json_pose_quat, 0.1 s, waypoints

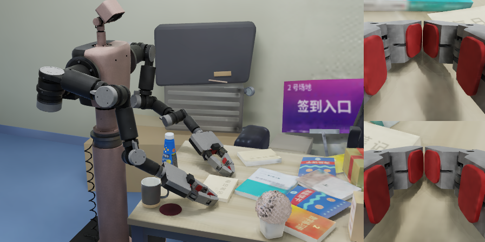R 599 -185 20, 72 43 -55, 45 -89 -10, 12. L 602 66 19, 74 -48 -47, -49 -87 11, 12. Camera 993 -1679 931, -32 88 -34, 94 34 0
{"right": {"position": [0.599, -0.185, 0.020], "rotation": [0.152, -0.862, -0.182, -0.447], "gripper": 0.012}, "left": {"position": [0.602, 0.066, 0.019], "rotation": [0.175, 0.835, -0.192, 0.484], "gripper": 0.012}}

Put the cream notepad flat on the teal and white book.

{"right": {"position": [0.599, -0.184, 0.017], "rotation": [0.153, -0.865, -0.183, -0.441], "gripper": 0.013}, "left": {"position": [0.602, 0.066, 0.018], "rotation": [0.174, 0.836, -0.191, 0.483]}}
